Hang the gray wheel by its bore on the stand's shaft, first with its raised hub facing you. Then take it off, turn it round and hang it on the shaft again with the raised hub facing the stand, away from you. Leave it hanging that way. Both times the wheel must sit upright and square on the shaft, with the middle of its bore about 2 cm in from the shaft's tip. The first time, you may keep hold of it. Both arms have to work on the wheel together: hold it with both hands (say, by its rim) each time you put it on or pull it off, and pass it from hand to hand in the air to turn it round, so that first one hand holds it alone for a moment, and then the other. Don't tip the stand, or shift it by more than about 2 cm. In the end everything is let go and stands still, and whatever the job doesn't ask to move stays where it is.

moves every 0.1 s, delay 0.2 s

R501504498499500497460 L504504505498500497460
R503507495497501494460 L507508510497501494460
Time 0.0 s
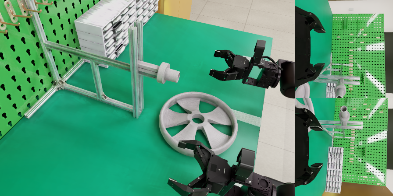C547 R554641435406496534534494594106e689634389 L511639329406492533534496594107e642634274

R504509493494501488460 L511510514495501488460e500499484
R504510491492501484465e510499516 L512512515492501484467e494498479
R504506491492501484479e506498523 L513507518490503484480
R504506491494500483488 L513508517491503484489
R502504491493501484500 L511505516493502484500e479496497
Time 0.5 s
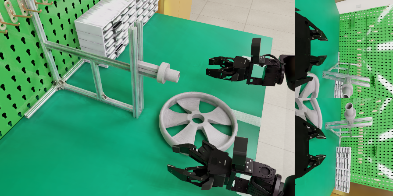C547 R557648433409522536536497593050e690633391 L515647335408519534534500594049e640634270

R502504492492501485500e484495515 L510505516493502484500e472495499
R502503494492502485500e480493518 L508504516491503485500
R502504496494501483500 L508504517491502484500
R500503494493501484500 L508504517492502484500
R500502495492502485500 L507502517493502484500e467488522
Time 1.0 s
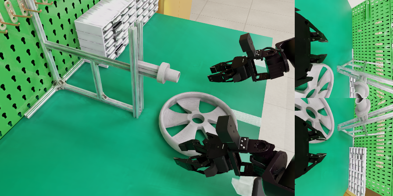C547 R560654429421551533537498593047e685631397 L521653341419549531537502593047e632632272

R501504494492502484500e464487506 L507505515492501483500e465486524
R500505494492502484500e463484507 L505505513491501484500
R501505498493502484500 L507505517492501484500
R501506495492502484500 L508506518493501483500
R500505492491502484500 L508506517493502483500e466474524
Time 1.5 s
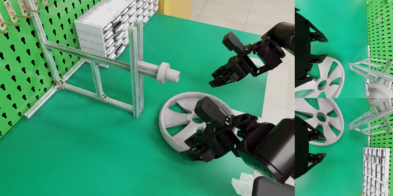C547 R562659425442577526540499592047e668626399 L527659348439576523541505591047e618626285

R500505496492502485500 L505506512493501485500
R499503499495501490500 L501504507494500490500
R500502498497500493500 L502503508496500493500
R501503497497500494500 L503503508497501494500
R501503497497501495500 L504503507498501495500
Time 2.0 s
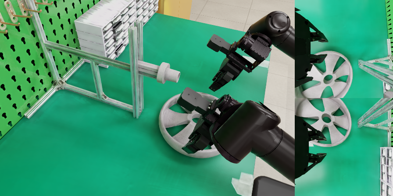C547 R564663422463591517542500591047e654617402 L532663354461591514543504590047e606616297

R500503498498501496500 L503502506498501496500
R500503498498501496500 L503503506498500496500
R500502497498500496500 L503503506498500496500
R500502497498500496500 L503502505498501496500
Re498494508 L501500503
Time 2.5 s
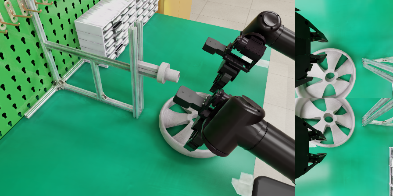C547 R565666421472595514543500590047e651613404 L534666357470595511545504589047e601611299

Re500497507 L499499502e495495498
R501500503
L499500498
hold
hold
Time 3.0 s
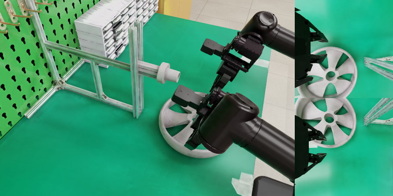C547 R565666421474596513543500590047e650611406 L534666358472595510546504589047e599608300

hold
hold
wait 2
R494511502500498500500 L495511502
R490520504500497501500 L491520503500501501500
R492521508502497500500 L490521499
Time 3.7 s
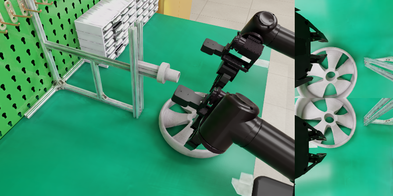C547 R564666420473596512542501591047e650611406 L534666359472595511546503589047e598608299

R496512506e500491516 L494512498
R497510504e500491514 L496509499e490493491
R499512508 L495510500e489491491
R499513505 L493513494497501501500
R498510503 L496510498
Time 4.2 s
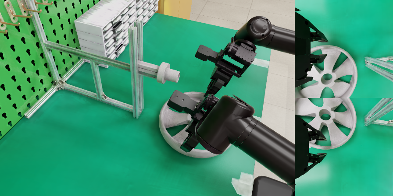C547 R560674421472595511539501592047e649607413 L532674360472595512546502589047e595606297

R499506502 L497505500
R499506502e500494509 L497504500
R498507502e499493509 L497505501e495495497
R501509507 L497507501e495494497
R500507504 L495506497
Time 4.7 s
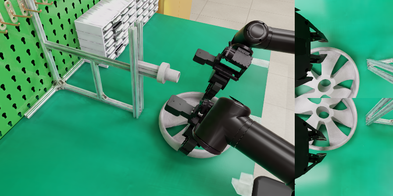C547 R559678421472595510539502592047e649605414 L530678360472595511547504588047e593603297

R500504502500500500460 L497503498499500501460
R499502501500500500460 L498501499500500501460
R499501501500500500464 L499501499500500500465
R500501501500500500484 L500501498500499500484
R500500501500500500485 L500501498500499500484
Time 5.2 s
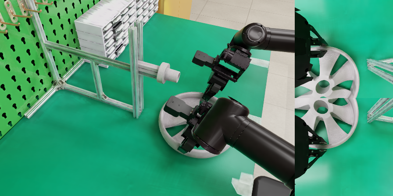C547 R559680423473596511539500592017e648604415 L529679360471595511547504588017e592602297

R500500500500500500485 L500502498500500500484
L500502498
hold
hold
hold
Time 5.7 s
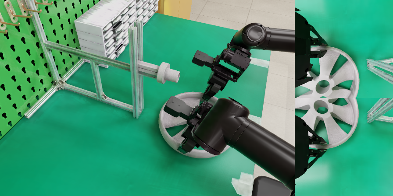C547 R559680423473596511539500592017e648604415 L529679360471595511547504588017e592602296

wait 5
R504497499 L503497497
R507493497 L507494495
R515483494 L515484492
R521474492 L521475490
R523469491503500506490e538525510 L524469489504500506490
R524466490505500512490e549527512 L524466488506499511490e520530454
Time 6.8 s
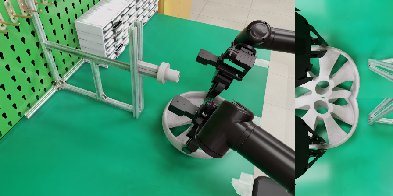C547 R563675420473596511539500592017e653608416 L534675358471595510547505588017e594606291

R522470490508499515490 L524470488508499514490e521526448
R519473490508499517490 L519474488508500517490
R516474491508499517490 L516474489508500518490
R514474492508500517490 L515474490508500517490
R510473493508500517490 L512474491508500517490
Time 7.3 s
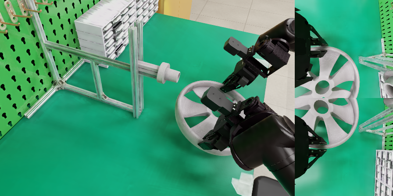C547 R573658415449583522538499592017e675620419 L543657352447582521544505590017e605619270

R509473494508499517490 L511475492508500517490
R506474495508499517490 L508476492508500517490
R505475495509499517490 L507477493508500516490
R502476496509500517490 L504479494508500516490
R500477497509500517490 L502480495508500516490
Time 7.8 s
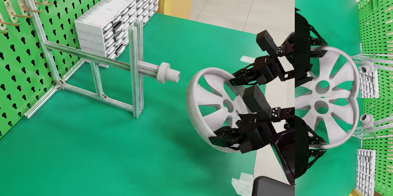C547 R575644412426560532538497593017e692624420 L546644349425558531542506591017e616623255

R497479498508499517490 L499481496508499516490
R495480500508499517490 L497482498508499516490
R491481501508500516490 L493484500508500516490
R488483502508500516490 L490485500508500516490
R485485504508500516490 L486487502508499516490
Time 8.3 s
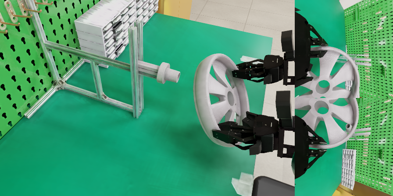C547 R572633411413532537538495592017e700624420 L544634348412530537540504592017e622623247

R483486506508500516490 L484489504508499516490e507507509
R478487508508500517490 L479491506508499516490
R474488509508500517490 L476491506508499516490
R471489511508500517490 L471492509508499516490
R468488513509500517490 L468492511508499517490
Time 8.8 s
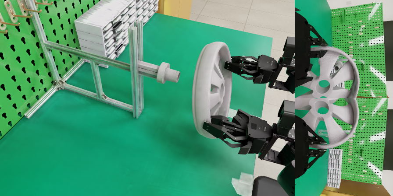C547 R564625413408499539539494592017e698625418 L536626350408497538538503592017e624625250

R479493509505500510490 L479496507505499510490
R481495509503500506490 L481498507503499506490
R480493509503500507490 L480495508503499506490
R479493509503500507490 L478495508503499506490
R484493506502500505490 L484495505502499504490
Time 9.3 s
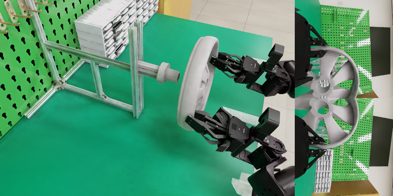C547 R552623418410477537539493592017e687626413 L525625355410475536537502593017e621627262

R487494506 L487496504
R489494505 L488496503
R490495505 L489496503
R491495504 L491496503
R492495504 L491496502
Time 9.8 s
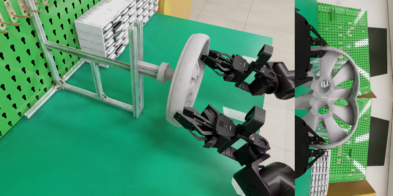C547 R545622421411472536540492591017e678625411 L518624357411470535537502593017e617626270

R492494504 L491496502
R492494504 L492496503
R494494503 L494496502
R497495502 L496496500e493496501
R499495501e497497505 L498496499e494496500
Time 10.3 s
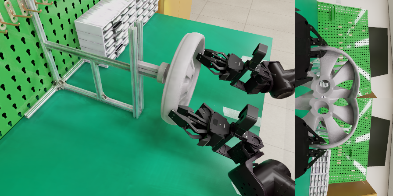C547 R542622422411472536540492591017e675625411 L514624359411470535536502593017e615625273

R499495501e497497505 L499495500
R499494501 L499496499
R500495501 L499497499
R500496501 L499497500
R500497501 L499498500
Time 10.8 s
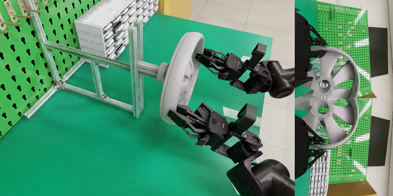C547 R542622422411471536540492591017e674624411 L514624359411470535536502593017e614625273

R500498501
hold
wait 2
R498501502 L498501500
R496502503 L497502502
R493502504 L494503503
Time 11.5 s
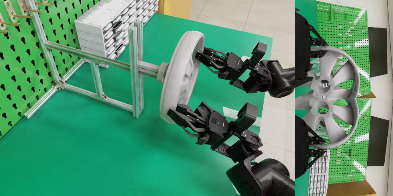C547 R542621422411471536540492591017e674624412 L514623359411470535536502593017e613625273

R491501505 L492502503
R488500506 L489500504
R486500507 L487500505
R491499505e489493504 L491500504
R492499505e490493505 L492500503e490493506
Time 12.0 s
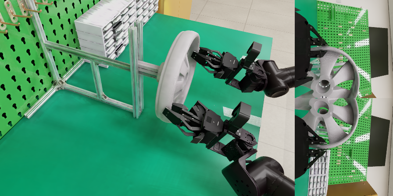C547 R538622424411471536539493592017e670623411 L510624361411470535536501593017e612624277

R491499504 L492501503e489492507
R491500504 L491500503
R493501504 L492501503
R493501504 L493502503
R493501504 L493502502
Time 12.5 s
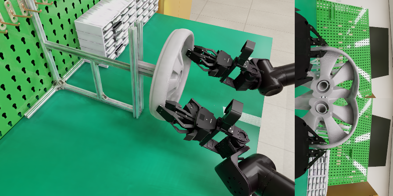C547 R533622426411471536540493592017e664620411 L506623363411470535536501593017e608621281

R495501503 L495501501
R497502502e495495504 L497502501
R498503502e495495505 L499504500e494495502
R499502501 L499503500e494495501
hold
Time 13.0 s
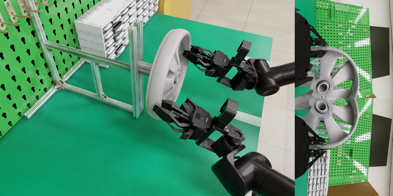C547 R531622427411471536540493592017e662618410 L504624363411470535536500593017e607620283

hold
L500502499
L500502499
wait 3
R502499499 L502500498
R504498499 L504499498
R511499496 L511500495
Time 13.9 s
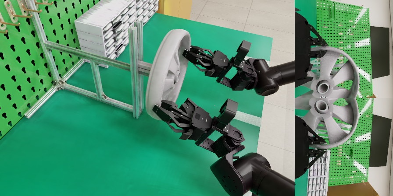C547 R531622427411471536540493592017e662618411 L504624363411470535536501593017e606619282

R518501493 L518501492
R527503489 L527503488
R533503486 L533503486
R523503491 L522504490
R523503491 L523504490
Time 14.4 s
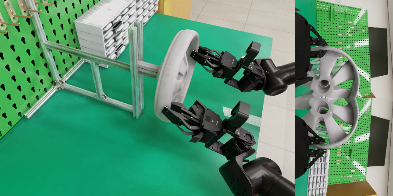C547 R539621423412470536540493591017e669620415 L512623360411469535536501593017e608621274

R529501488 L529501487
R532502487 L531503486
R532503487500500499530 L532504486
R534502486500500499531 L534503485
R530503487499500499526 L530502487
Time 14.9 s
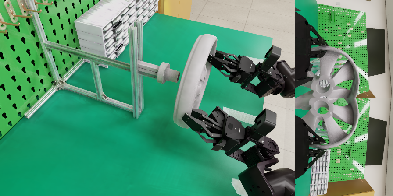C547 R552621418412470536540492591018e682622419 L525623354412469535536501593017e614623262

R530505484499499499509 L531499490
R532506482 L534496489
R535511482 L528496492
R535514482 L518497496
R536516482 L513495498
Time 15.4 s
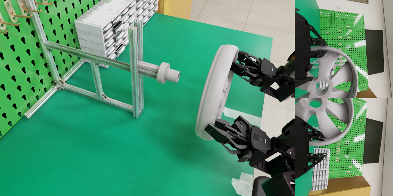C547 R568620412412469537540493591046e694622423 L539625347411470535535503593017e619623251

R524512486 L509495500
R523513487 L505495502
R529513485 L503495502
R535517482 L503494502
R523514487 L503494502
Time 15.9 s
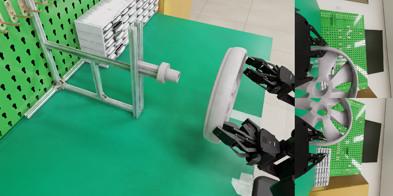C547 R581624407412469537540493591046e704621424 L543626345411471535536503593017e621623248

R523512490501496498500e520497499 L500495502501503500490
R530510490503494499500e525492504 L497495503501506499490
R531513492502494498500 L496495502500506500490
R531511494504490499500 L494492504500511500490
R533510494507485499500 L492491507499517498490
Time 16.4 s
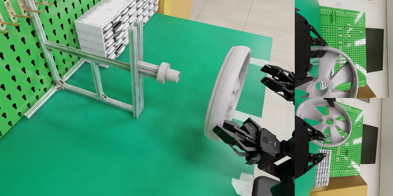C547 R595628402410469531535491593046e713618425 L543625346413471540541502591017e620621246

R531511499508483498493 L490490507499519498490
R527508502508483498493 L491489509499519499490
R520503506509483499494 L492490510499518499490
R515501507509483499500 L492490511499518499490
R507497509508483500500 L494490513499518499490
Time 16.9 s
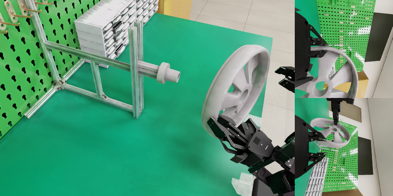C547 R609629401406466502509480598040e720608435 L540622351428476565567501574017e614615241

R503495509508483500500 L494490513499518499490e490493501
R496491510509484500500 L496491514499518498490e490495504
R491489509509484500500 L495491514499517498490
R485485506508484501500 L498490516500518498490
R481483504508483501500 L499491517500518498490
